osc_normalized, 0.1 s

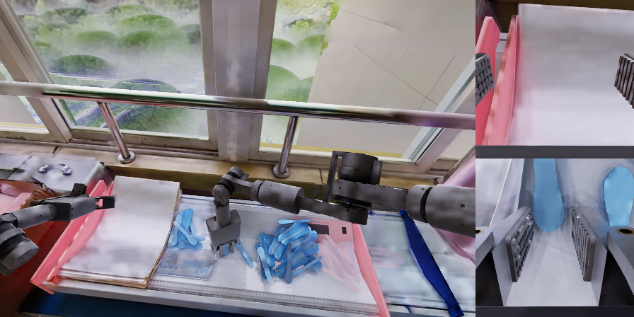R 410 36 -21, 1 -3 -100, 41 -91 3, 29. L 480 439 158, 72 0 -69, 0 -100 -1, 81. Base. Camera 58 4 758, 72 1 -69, 4 -100 3

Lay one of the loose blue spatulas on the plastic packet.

[-0.006, 0.002, -0.005, -0.004, 0.005, 0.004, 0.26, -0.006, 0.001, 0.005, 0.002, 0.008, 0.002, -1.00, 0.000, 0.000, 0.000]
